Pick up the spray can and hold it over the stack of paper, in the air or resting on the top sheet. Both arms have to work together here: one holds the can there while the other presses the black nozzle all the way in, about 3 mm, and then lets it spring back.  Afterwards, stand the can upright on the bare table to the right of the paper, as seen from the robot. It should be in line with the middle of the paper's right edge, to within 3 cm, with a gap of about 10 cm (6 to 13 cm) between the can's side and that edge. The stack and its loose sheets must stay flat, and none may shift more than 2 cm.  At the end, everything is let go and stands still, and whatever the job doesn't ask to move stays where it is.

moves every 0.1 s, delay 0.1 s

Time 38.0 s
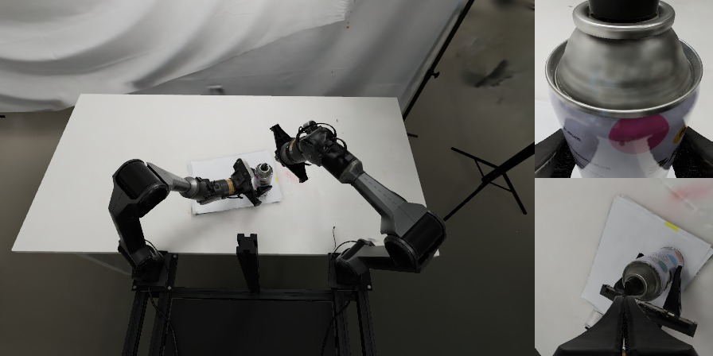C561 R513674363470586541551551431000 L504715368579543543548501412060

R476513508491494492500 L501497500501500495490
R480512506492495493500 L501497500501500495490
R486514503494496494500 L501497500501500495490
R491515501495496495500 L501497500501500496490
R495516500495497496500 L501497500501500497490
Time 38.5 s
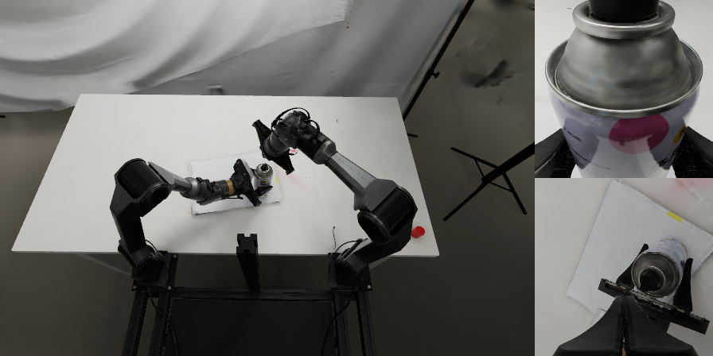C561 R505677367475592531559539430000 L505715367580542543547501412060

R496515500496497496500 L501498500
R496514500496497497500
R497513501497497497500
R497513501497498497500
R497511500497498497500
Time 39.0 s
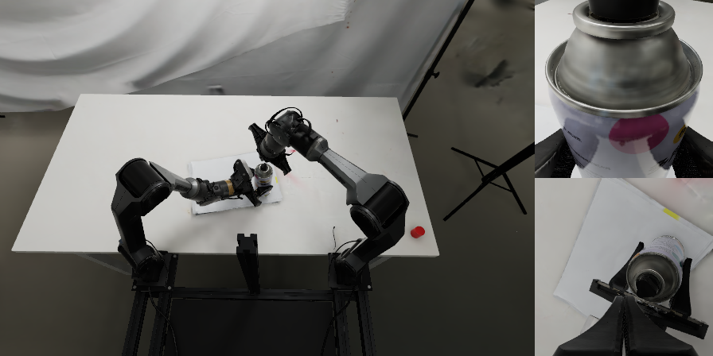C561 R503681367477594526562534430000 L505715367581540544547500412060

R498508500498499498500
R499506499
R499505499
R499505499
R500505499
R500504499
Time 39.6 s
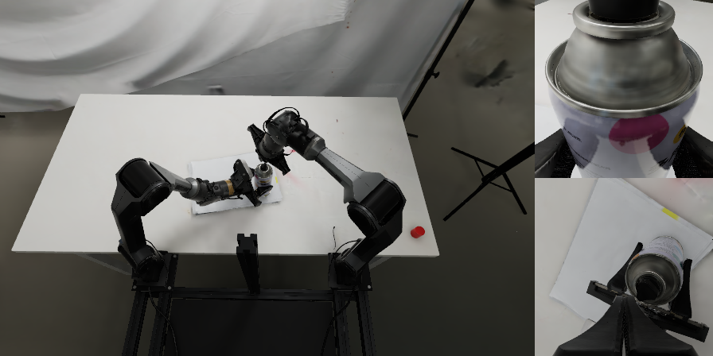C561 R503683367478594525563533430000 L505715367581540544547500412060

R500503499
R500503499
hold
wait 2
R501507497
R502513495
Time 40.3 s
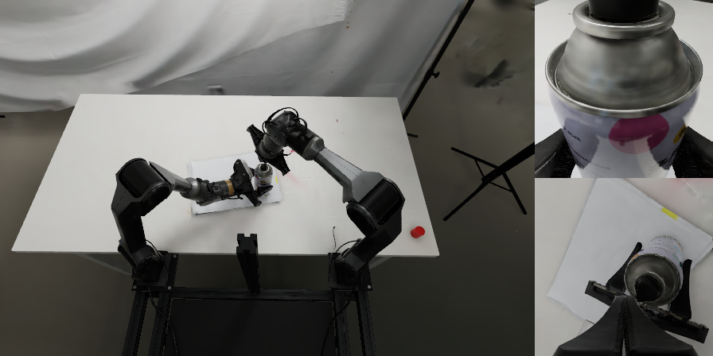C561 R503684367479595524564532430000 L505715367581540544547500412060

R501516496
R500514499
R500511501501500501500
R500509501
R500508500500500500500 L500498501
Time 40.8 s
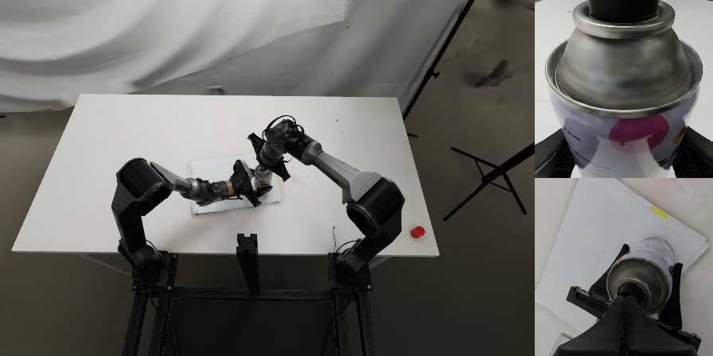C561 R503691365480595522565530430000 L505716367580541543548500412060

R501509499499500499500 L501496501
R502511499 L502495501
R503513498498500498500 L502495501
R503515498497500497500 L502495501
R503514497497501497500 L502495501
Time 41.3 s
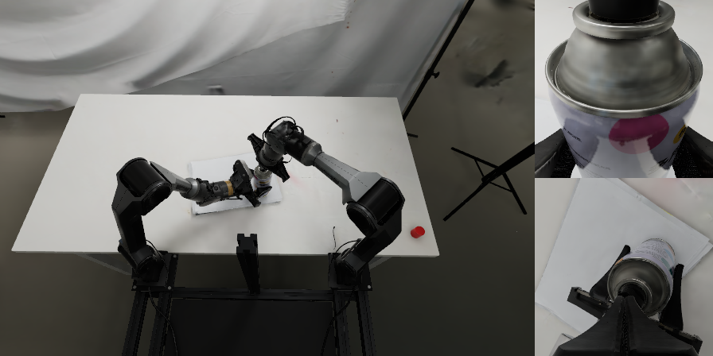C561 R503691366480595523565531430000 L504716367580541544548500412060

R503514497497501497500 L502495501
R503514497497501497500 L502495501
R503514497497501497500 L502496501
R503514497497501497500 L501496501
R503514497497501498500 L501496501
R503513497497500498500 L502496500
R503513497497500497500 L502496500
R504513497497501497500 L502496500
R504513497497501497500 L501496501
R504513496497501497500 L501496501
R504513496496500497500 L501497500
R504513496496500497500 L502497500
R504513496497501497500 L501497501
R504513497497500497500 L501497501
R504513497497501497500 L501497501
R504513496496501497500 L501497500
R504513497497500497500 L501497500
R504513496497500497500 L501497501
R504513497497500497500 L501498500
R504513497497501497500 L501498500
R504513496497501497500 L501498500
R504513496497500497500 L501498500
R504513496496500497500 L501498500
R504513496496500497500 L501498500
R504513497497501497500 L501498500
R504513497497500497500
R504513497497500497500
R506527494494500495500
R509541491491500492500
R513553487488500489500
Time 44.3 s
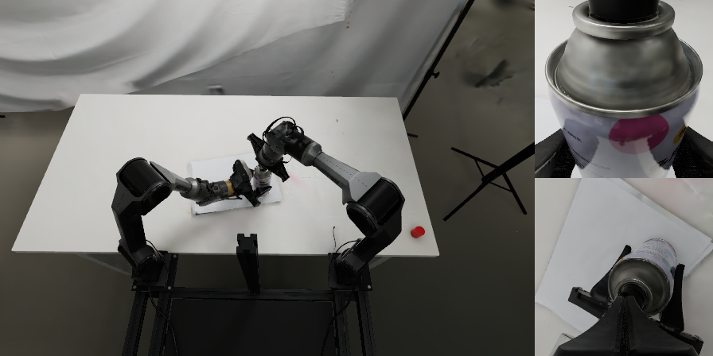C561 R503691366479595524564532430000 L504716368580542544548500412060

R516560484486500487500
R519565481484501485500 L501498500
R522570477482500483500 L502498500
R523568477483500483500 L502498499
R524565477483501483500 L502498499
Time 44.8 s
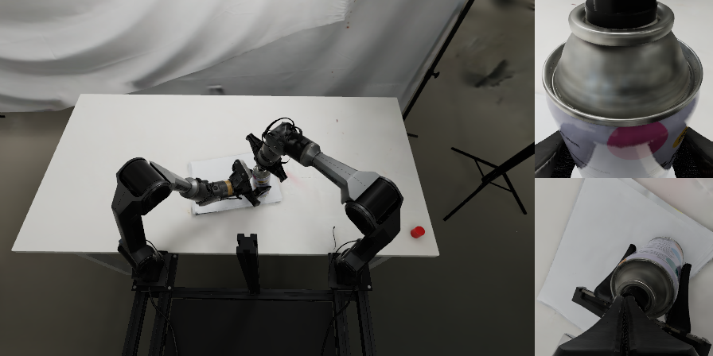C561 R501692367477594524564533431000 L503717368579542544549498413060

R525564477483501483500 L502498499
R525564477483501483500 L502498499
R525564477483501483500 L502497499
R526564477483500483500 L502498499
R526564478483500483500 L502498499
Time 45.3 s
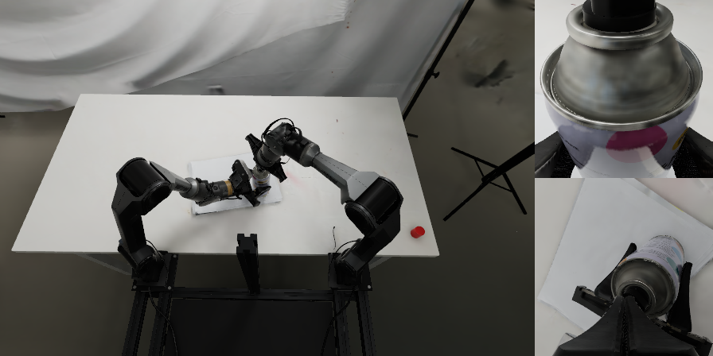C561 R501692367477594524564534431000 L503717368579542544549499413060

R526564478483500483500 L502498499
R525564477483500483500 L502498500
R525564477483500483500 L502498500
R525564477483500483500 L502498500
R525564477483500483500 L502498500
R525564477483500483500 L502498500
R500500500500500500500 L502498500
L502498500
R501506500497500497500 L501498500
R504514498496500496500
R504515497496500496500 L498501502
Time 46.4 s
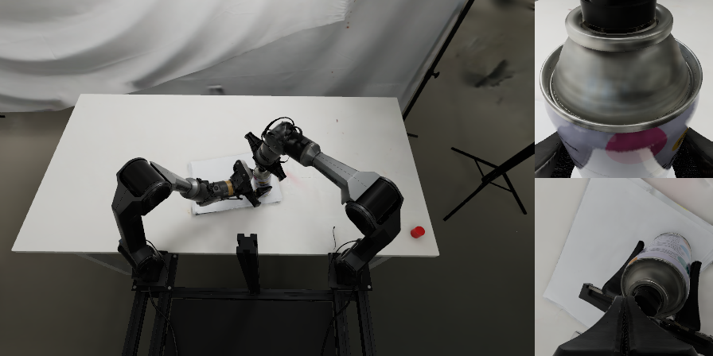C561 R500692367476594525563534431000 L506714367582538543545503411060

R505509496497500496500 L487518504492494503490
R507507495496500496500 L481526507490492507490
R507506494496500496500 L481527507491493507490
R508505494496500496500 L483525507492493507490
R508504494497500497500 L485522506493494506490
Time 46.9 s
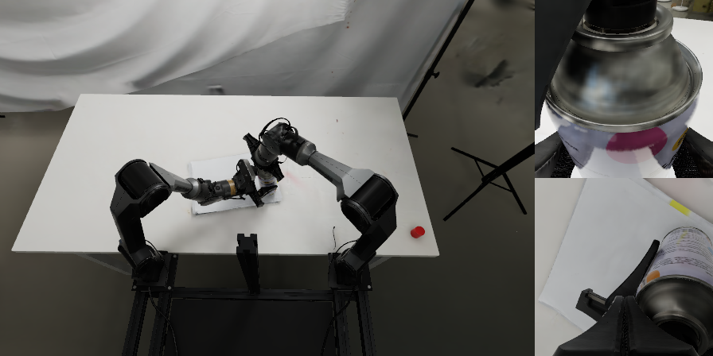C561 R499694368477594524564534431000 L509710365585533541542504409060

R508503493497500497500 L486521506493494505490
R507503493497500497500 L488518506494495504490
R506503494497500497500 L492511504496496503490
R505502495 L497503503498498500490
R504502496 L497502503497498500490
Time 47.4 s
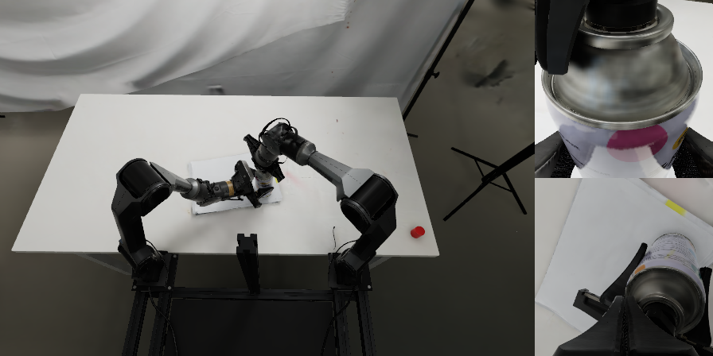C561 R500695368478595523564532430000 L506714366582539542544503410060

R504502496 L497502503497497499490
R504502497 L497502503497497499490
R503492498 L498502503497498499490
R502483498499501499500 L497502503497497499490
R503475498 L497502503497497499490
R502470500502501500500
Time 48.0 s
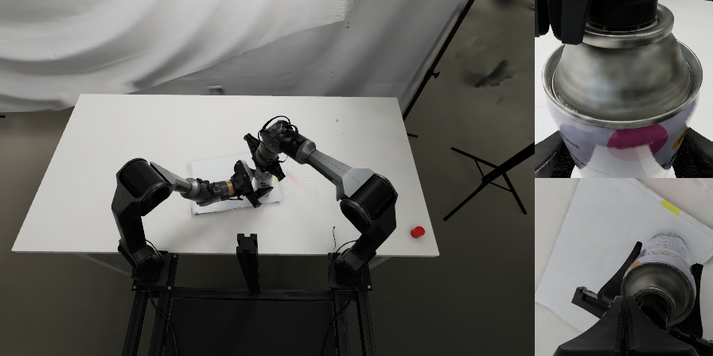C561 R500692367480596521565529430000 L505715367581540543546502411060

R508470499503501501500
R513471497503501502500 L502499498
R506474504506501504500 L506500492502504501490
R499478510508501505500 L510500487504508503490
R497484510507501505500 L509500488504507503490
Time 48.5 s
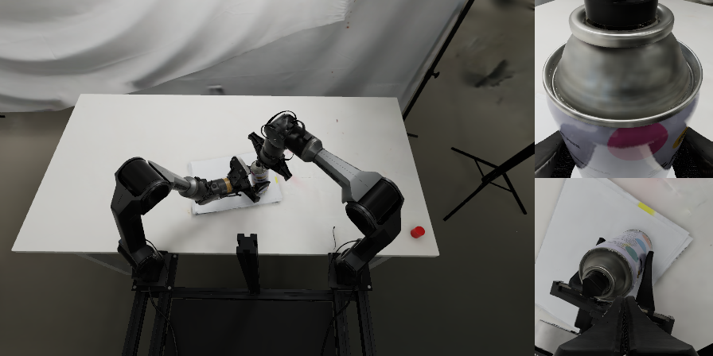C561 R505687363484597517566524429000 L502715371579539548553496415060

R496485510506501505500 L507500491503506502490
R496485510506501505500 L504500494502504501490
R496485510506501505500 L502500498
R496487510506501504500
R495489509505500504500
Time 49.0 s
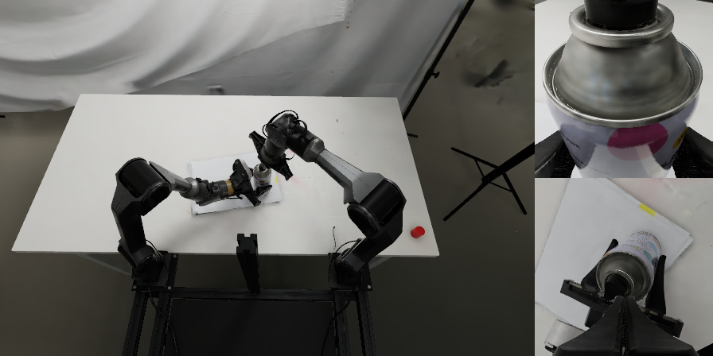C561 R505685363483597519565525429000 L504715368580540544548500412060

R495492508504500503500
R495495507503500503500
R496498505503500502500
R497499503
hold
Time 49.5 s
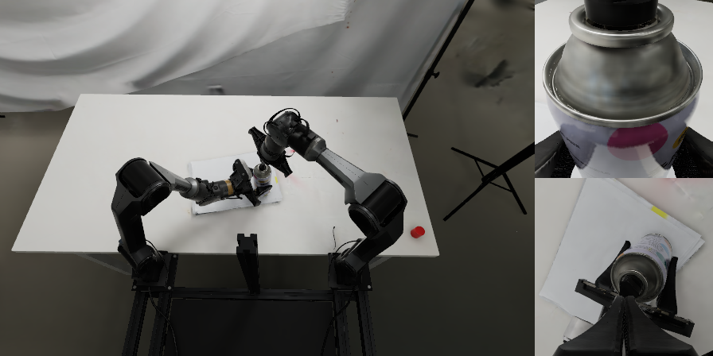C561 R504683366480595523564531430000 L504715368581540544548500412060

hold
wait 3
R497509501
R495517503
R496521502
R498523500
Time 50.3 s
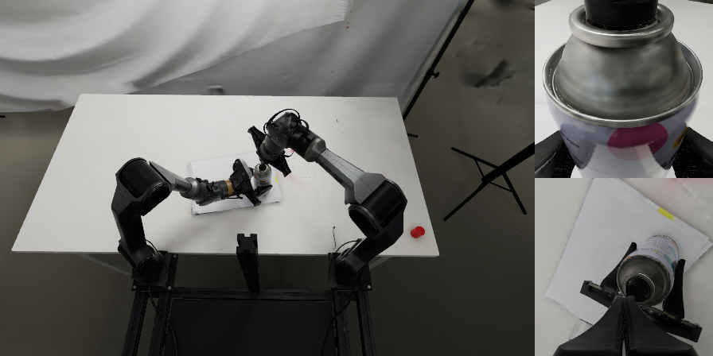C561 R503684367479595525564532430000 L505715368581539544548500412060

R500523498497500498500
R502522498496500497500
R502520497496500497500
R502518497496500497500
R501517496496500497500
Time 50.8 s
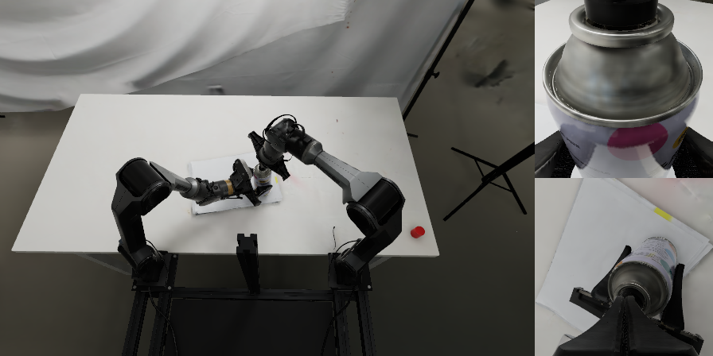C561 R503690366480595523564531429000 L505715368581539544548500412060

R502517496496500497500
R502519496496500496500
R503518496496500496500 L500498500
R503516496496500497500 L500497500
R503516496496500497500 L500496501
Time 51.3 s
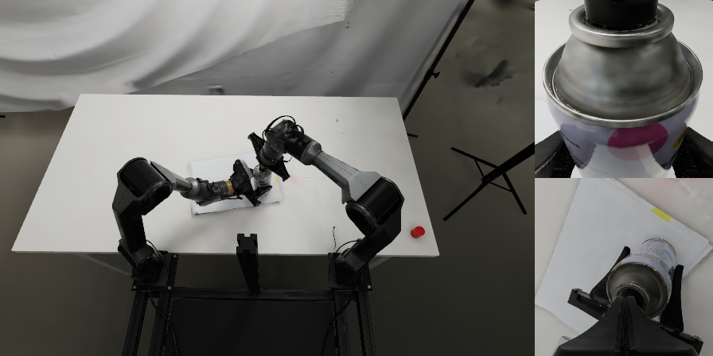C561 R503691366480595523564530429000 L504716368580540544548500412060

R503516496496500496500 L500497500
R503515495496500496500 L500497500
R503515495496500497500 L500497500
R503515496496500497500 L500497500
R503513496496500497500 L501496501
R503512496496500497500 L501496501
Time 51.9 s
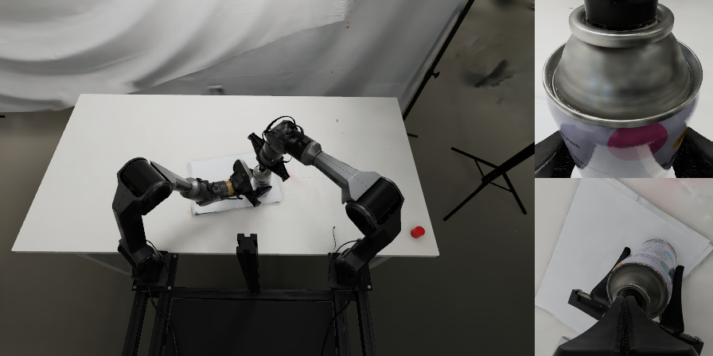C561 R503691366480595523564531429000 L504716368580541544548500412060

R503512496496500497500 L501496501
R503512496496500497500 L501496501
R503512496496500497500 L501496501
R503512496496500497500 L501496501
R502511496496500497500 L501496501
R502512496496500497500 L501497500
R502512496496500497500 L501497500
R502511496496500497500 L501497501
R503511496496500497500 L501497500
R505526493494500495500 L501497500
R508540491492500493500 L501497500
R508539490492500493500 L501497500
R513547486489500490500 L501497500
R519559479484500486500 L502497500
R522564476482500484500 L502497500
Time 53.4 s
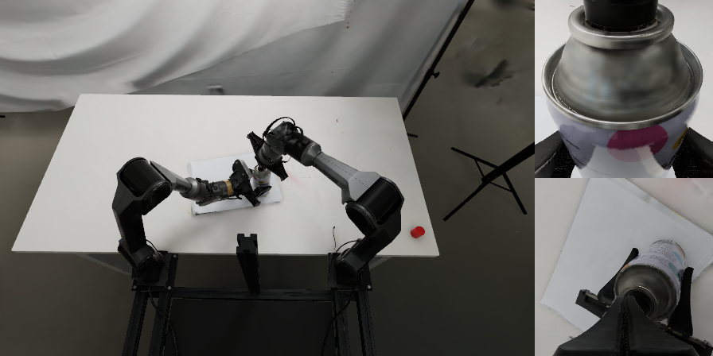C561 R502692368477594526563534430000 L504717368580541544549499413060

R526570472480500482500 L502497500
R525567471481500482500 L502497500
R525565471481500483500 L502497500
R526565472481500483500 L502497500
R527565472481500482500 L502497500
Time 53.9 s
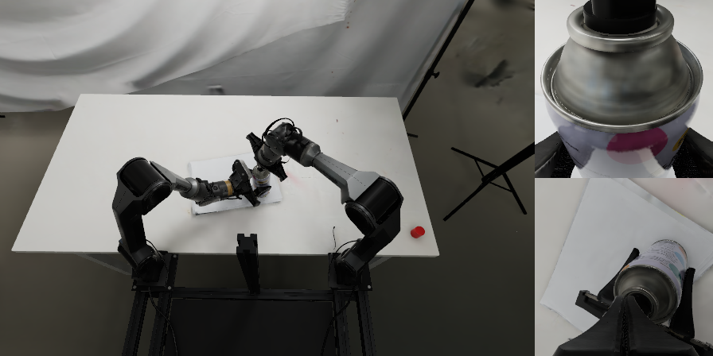C561 R501693368477594526563535431000 L504717368580542544549498413060

R526564472481500482500 L502497500
R526564472481500482500 L502497500
R527564472481500482500 L502497500
R527565472481500482500 L502498500
R527564472481500482500 L502498500
R527565472481500482500 L502498500
R527564472481500482500 L501498500
R527564472481500482500 L501498500
R527564472481500482500 L502498500
R500500500500500500500 L501498500
L501498500
R503510497497500497500 L501498500
R505514494496500496500 L497503502496497500490
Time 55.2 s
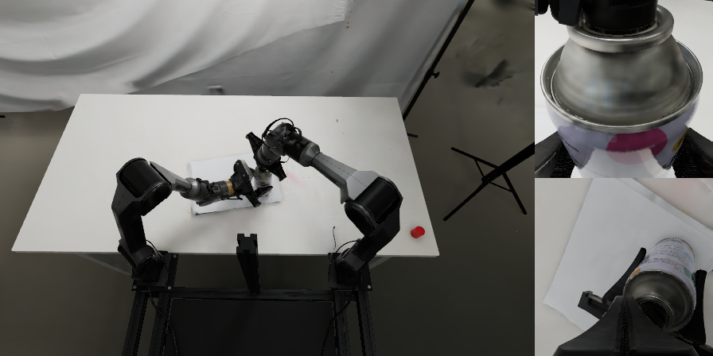C561 R501694369477594527563535431000 L506713366583537542544504410060

R505502495496500496500 L487517507491493503490
R506500494496500496500 L483525509489492505490
R506500494496500496500 L484523508490492505490
R507500493497500497500 L485522507491493505490
R508501492497500497500 L487521506493494505490
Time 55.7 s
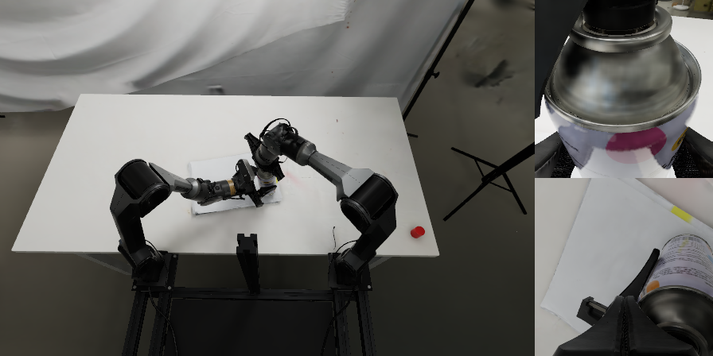C561 R500695370477594526563535431000 L508710366585534541543504410060

R508501492496500496500 L489518505494495504490
R509501491496500496500 L492513503496497503490
R508501492497500497500 L497505500
R507500493497500497500 L498503500
R507500493497500497500 L498503500
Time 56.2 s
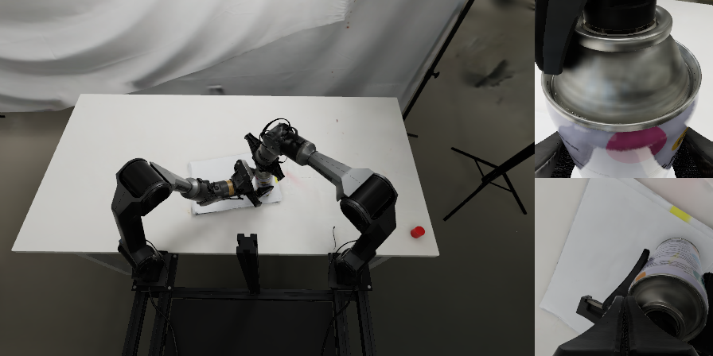C561 R500695370478594526563534430000 L506714367582538543546502411060

R506500494497500497500 L498503500
R506500494498499498500 L497502501
R505500495498499498500 L498502501
R505500495 L498502502
R504485495499499499500 L498502502
R503470497500499500500 L498502502
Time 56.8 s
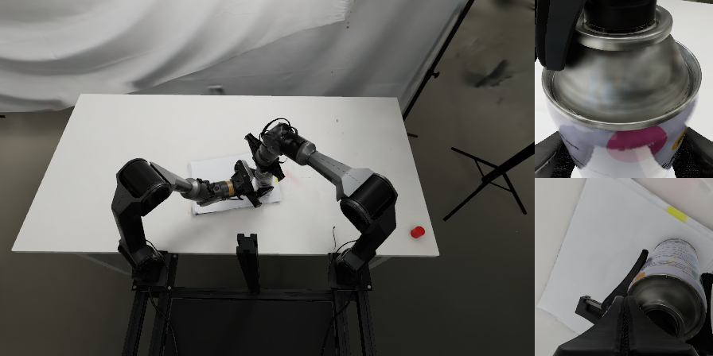C561 R500695369478594525563533430000 L506714366582539542545502411060

R502470497 L498502502
R502464499504499504500
R501459501507500507500 L503498497
R494449508512500511500 L509498489504506502490
R502450509516502514500 L510499487505507502490
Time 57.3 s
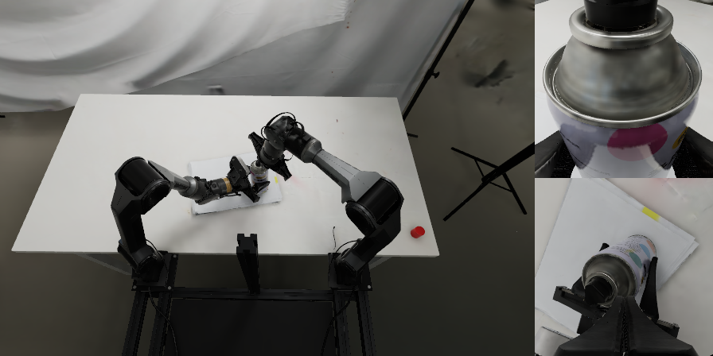C561 R505687364483596521565527429000 L502715371578540548553496416060

R514456505517504515500 L509499489504506502490
R520463504516505515500 L506499493503505501490
R525469505517506515500 L503499496502503501490
R527473504518507514500 L501498498
R527475503518507514500 L501498500
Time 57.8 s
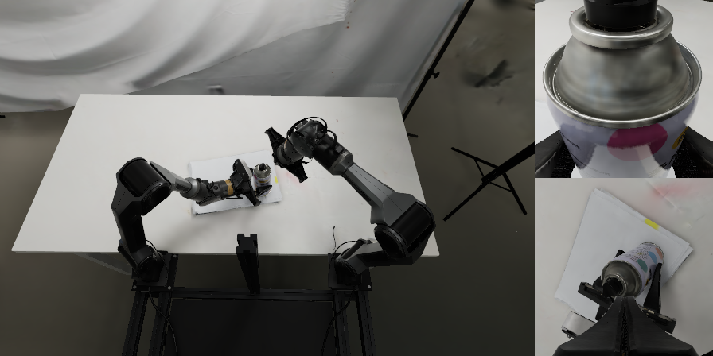C561 R515677361475591533558541430000 L504715368580540544548500412060

R527475503518508514500 L501496501
R529474503519509513500 L501493501
R528474503519509512500 L502491501
R530473503517510510500 L502489502
R531473503516511509500 L502489503
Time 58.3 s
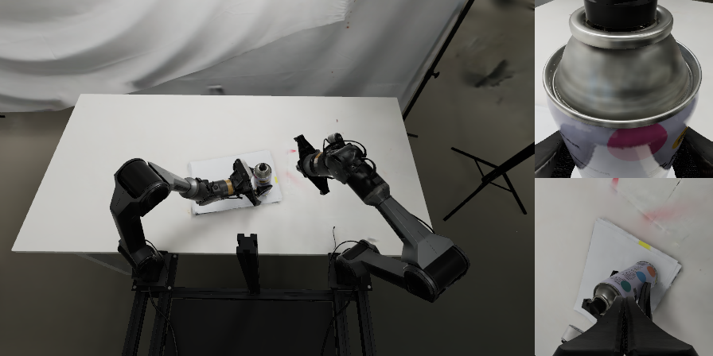C561 R531674355471583547545555430000 L505714368581540544548501412060

R528474503515510508500 L502489503
R519476505513507506500 L502491503
R515478506511506505500 L501495503
R513479505510506504500 L501497502
R513480505509506504500 L500498502
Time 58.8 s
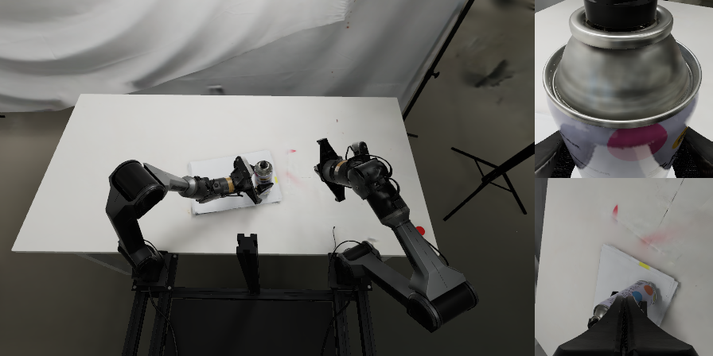C561 R542671352475579556534561429000 L505711368581539544547501412060

R510480506509506504500 L500498502
R509481507509505504500 L500497502
R506481508509504504500 L500497502
R506481508509504503500 L500498501
R505481508509503504500
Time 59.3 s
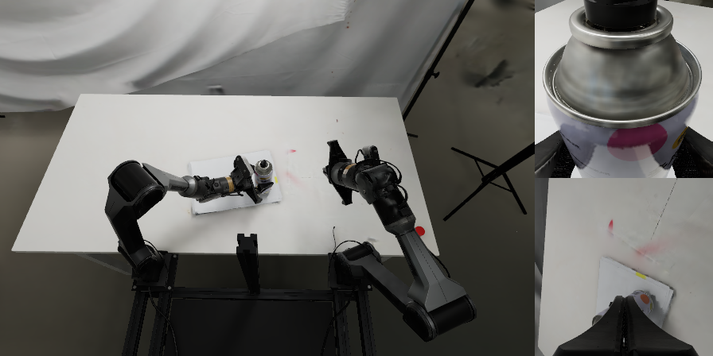C561 R548671351479579558529561427000 L505711368580540544548501412060

R505480508510503504500
R503480509510502504500
R499481509509501504500
R497482510509501504500
R496482510509500504500
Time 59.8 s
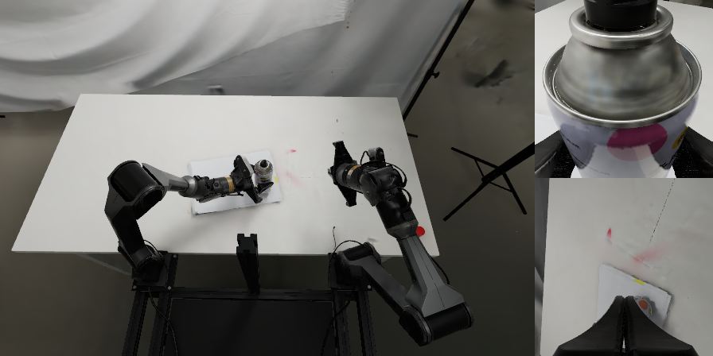C561 R551670350482579559527561426000 L505711368580540544548501412060

R495482511510500504500
R495482511510500504500
R495483510509500504500
R496486508507500503500
R497490505504500502500
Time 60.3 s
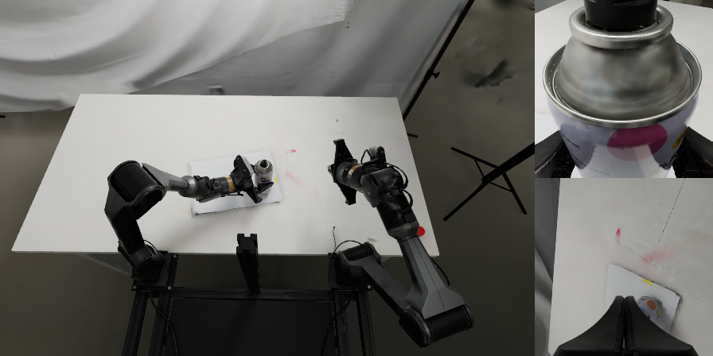C561 R550668351481576563526565429000 L505711368580540544548501412060

R498494503
R499497502
hold
hold
hold
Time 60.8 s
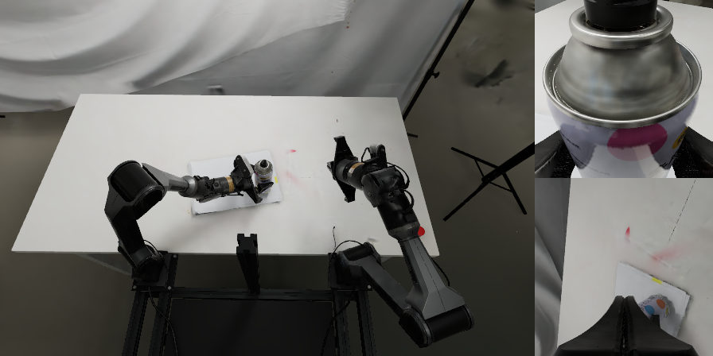C561 R550666352479573565525568431000 L505711368580540544548501412060

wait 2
L502485501
L504469502500499500490
L517469509500498499490
L528478515
L530489515499498500490
L532499517498497501490
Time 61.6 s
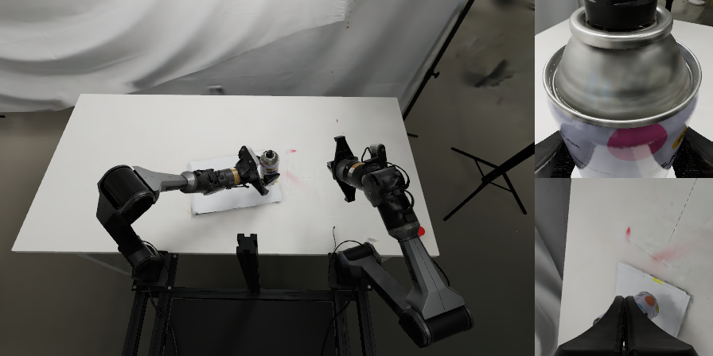C561 R550666352479573565525568431000 L511700372581537546549502413060

L534508519497496502490
L533510519498496502490
L534509520498496502490
L535508520499496501490
L534507519499496501490
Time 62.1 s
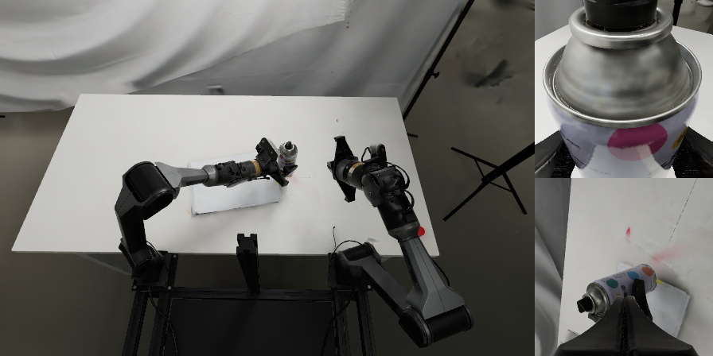C561 R550666352479573565525568431000 L526700379578539549553501415060

L535507519500497501490
L536508520499497501490
L534508519499497501490
L527518515499497501490
L519526511
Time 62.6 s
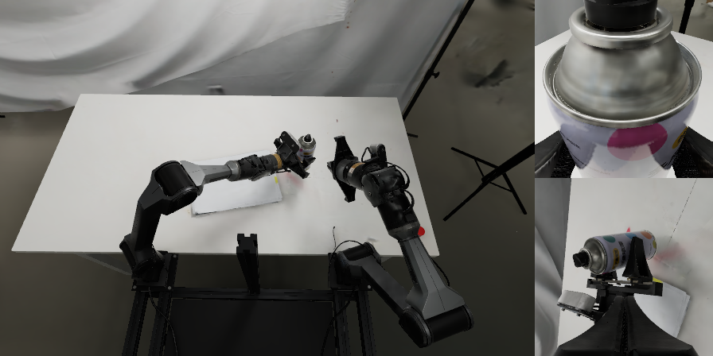C561 R550666352479573565525568431000 L541702387576539552557500418060

L514530508
L511526506
L508519504
L505512502
L504508501
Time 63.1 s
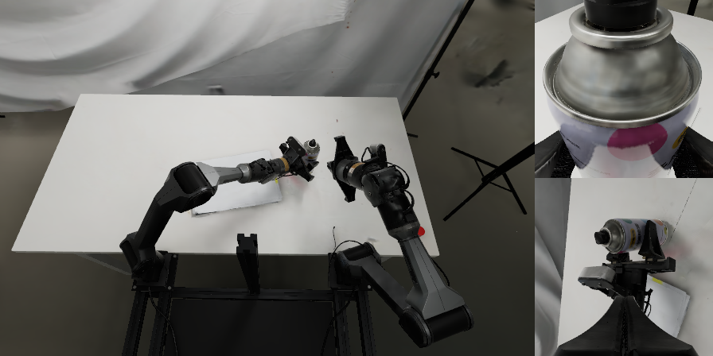C561 R550666352479573565525568431000 L545714390574543552558500418060

L504506501
L503507500
L502508500
L502509500
L502509500
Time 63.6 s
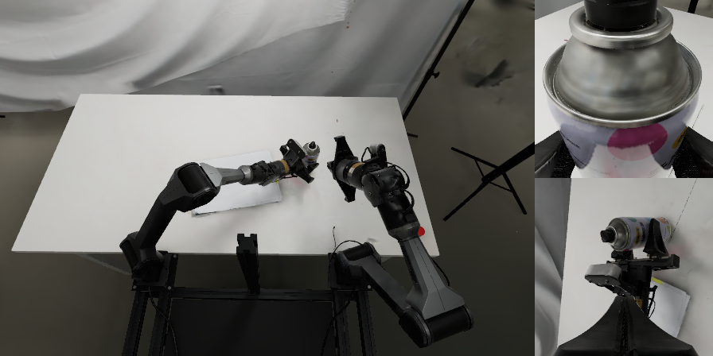C561 R550666352479573565525568431000 L545716390574541553558500418060

L501506500
L501504500
L501502500
L501503500
L501503500
L501502500
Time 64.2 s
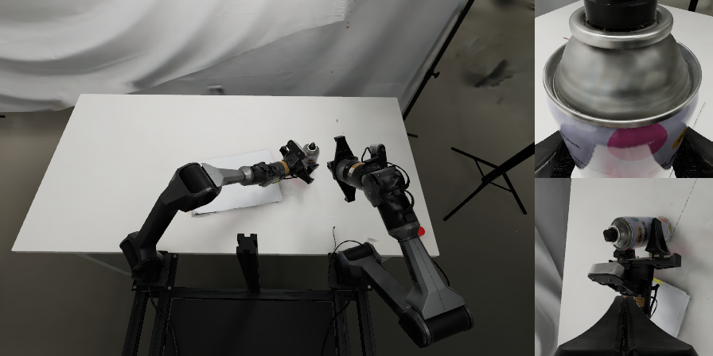C561 R550666352479573565525568431000 L545718390574541553558500418060

L501502500
L500502499
L500502499
L500502499
hold
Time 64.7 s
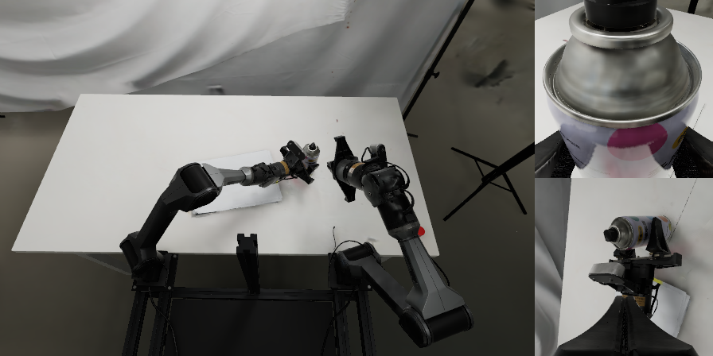C561 R550666352479573565525568431000 L546718390575540553558500418060

hold
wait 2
L499501500500499501540
L499501500500499501540
L499502500500499501533
L499504499499500502513
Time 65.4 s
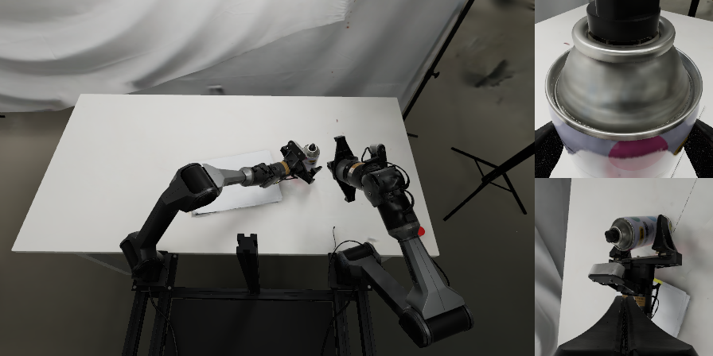C561 R550666352479573565525568431000 L546717390575539554558501419092

L498504500
L499503499
L499503500
L499503500
L490493493
L481483487
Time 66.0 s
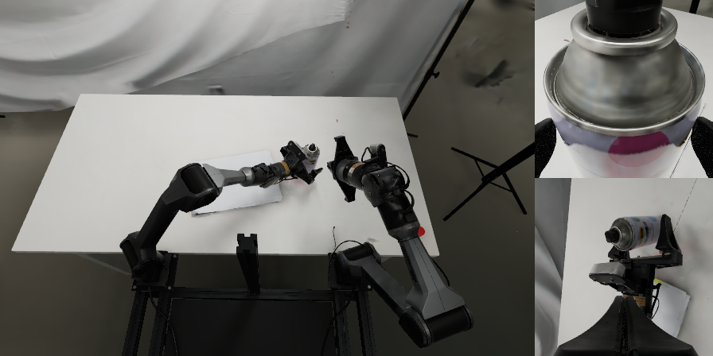C561 R550666352479573565525568431000 L545717390574540554558501419099

L472474480
L467470477
L466469476
L466469476
L478481485
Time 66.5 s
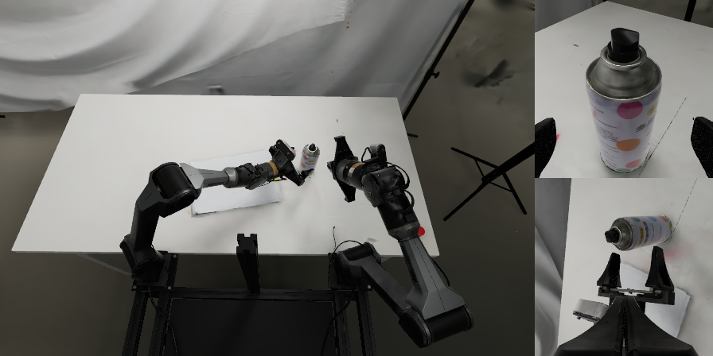C561 R550666352479573565525568431000 L534705382574541553558501419099

L489492493
L496502498
L497505499
L497504499
L497504499
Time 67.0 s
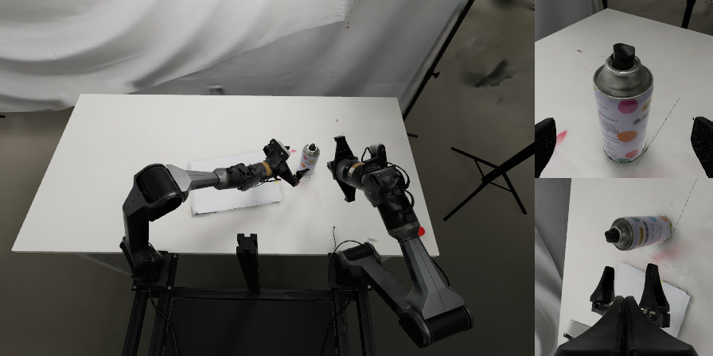C561 R550666352479573565525568431000 L530701379574540554558501419099

L498503500
hold
hold
hold
hold
